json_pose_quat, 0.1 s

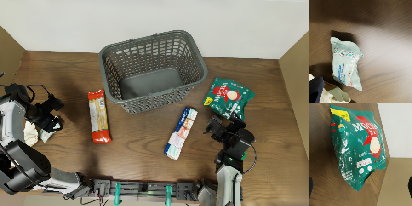R 301 -370 140, 84 -22 -50, 40 -37 84, 105. L 273 431 128, 5 1 -100, -54 -84 -4, 96. Camera 70 -45 893, 38 1 -93, 4 -100 0
{"right": {"position": [0.301, -0.370, 0.140], "rotation": [0.353, 0.749, 0.434, 0.355], "gripper": 0.105}, "left": {"position": [0.273, 0.431, 0.128], "rotation": [0.013, -0.959, 0.282, -0.024], "gripper": 0.096}}

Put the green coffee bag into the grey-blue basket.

{"right": {"position": [0.306, -0.387, 0.149], "rotation": [0.386, 0.734, 0.459, 0.320]}, "left": {"position": [0.279, 0.455, 0.129], "rotation": [0.028, -0.956, 0.292, 0.017], "gripper": 0.095}}
